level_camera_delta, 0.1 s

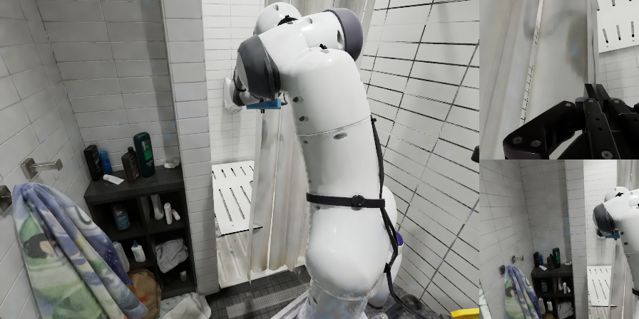R 107 310 1071, 11 77 63, -99 3 14, 4. Camera 654, 0 47 88, 100 0 0

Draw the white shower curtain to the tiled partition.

R424497464500498502497
